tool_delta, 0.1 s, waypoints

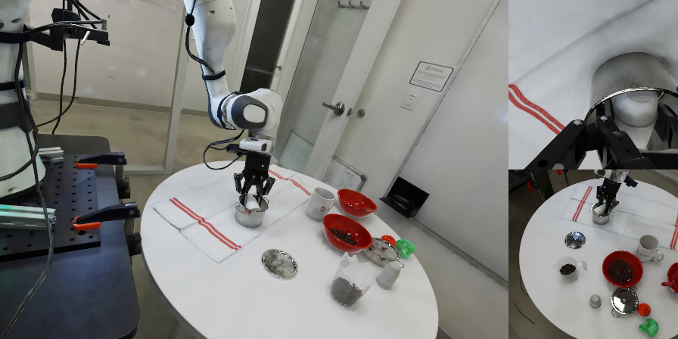R 103 432 677, 8 95 -31, 94 3 34, 40. Camera 490, 11 42 90, 97 -26 0

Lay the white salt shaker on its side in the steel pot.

R503505505497501503461
